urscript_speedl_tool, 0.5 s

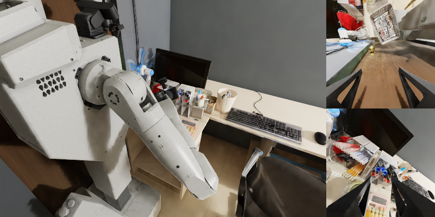R 67 609 922, 42 37 83, 84 -51 -19, 47. L -305 343 1051, 2 100 -2, -49 -1 -87, 89. Camera 832, 0 62 78, 100 0 0

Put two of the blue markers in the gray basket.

speedl(in_tool([0.006, 0.004, 0.008, 0.02, -0.01, -0.03]), a=5) # right
rq_move(118) # right
speedl(in_tool([0.000, 0.000, 0.000, 0.00, 0.00, 0.00]), a=5) # left
rq_move(2) # left
